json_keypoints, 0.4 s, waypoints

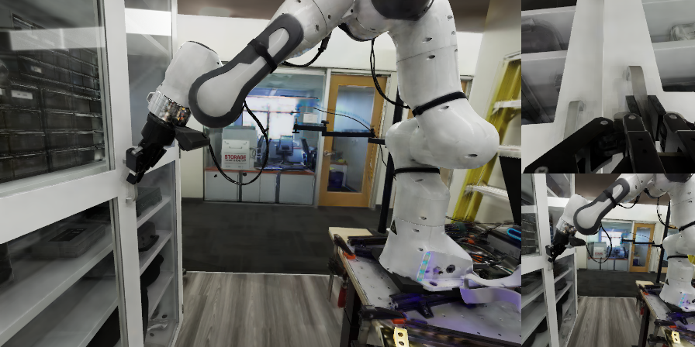R 707 38 -11, 50 -2 -86, 4 100 0, 14. Camera 375 579 126, 4 -98 -20, -100 -6 5
{"arm": {"points": [647.0, 40.1, 92.4, 706.6, 20.9, -11.3, 707.8, 55.1, -11.3]}}

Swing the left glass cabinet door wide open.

{"arm": {"points": [566.1, 55.3, 92.6, 624.6, 38.5, -11.3, 626.8, 58.7, -11.4]}}
